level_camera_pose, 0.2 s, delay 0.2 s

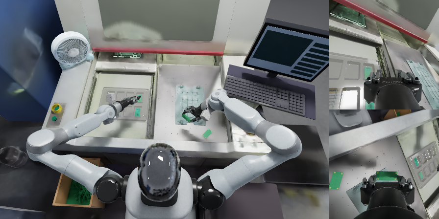R 144 1117 546, -45 88 12, -77 -45 45, 66. L -173 1150 714, 51 52 69, 84 -48 -26, 41. Camera 1301, 1 88 47, 100 -1 0
R536779387455588512423455545066 L457787429551552569584452474041

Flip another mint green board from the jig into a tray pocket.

R525773392440580510435445552025 L458781424562538569574441466047
